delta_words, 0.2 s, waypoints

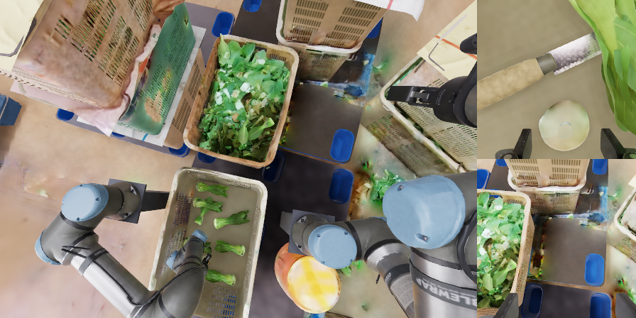R 353 456 216, 6 88 47, 99 2 -17, 88. L -277 1357 -377, -4 100 2, 56 0 83, 65. Camera 1533, -6 98 18, 100 6 0

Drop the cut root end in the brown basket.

R open 1 L left 1 down 3 tipaway 0 open 1
